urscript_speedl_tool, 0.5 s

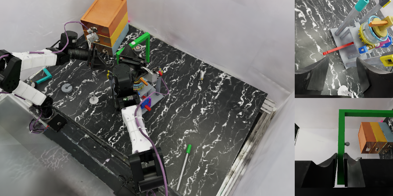R -61 719 664, 29 -1 96, 1 100 0, 14. L -200 946 777, 94 33 12, 28 -50 -82, 60. Camera 1105, 1 85 53, 100 -1 0

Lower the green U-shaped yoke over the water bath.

speedl(in_tool([-0.002, 0.109, -0.002, -0.01, 0.02, 0.03]), a=5) # right
rq_move(255) # right
speedl(in_tool([0.000, 0.000, 0.000, 0.00, 0.00, 0.00]), a=5) # left
rq_move(86) # left
